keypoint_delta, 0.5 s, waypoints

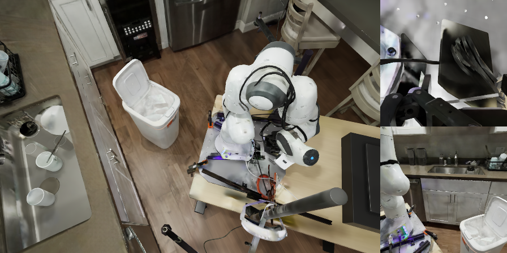R 464 1139 426, -5 88 47, 100 1 8, 88. Camera 1046, 0 90 44, 100 0 0

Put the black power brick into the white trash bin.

R499539528508504498499500498
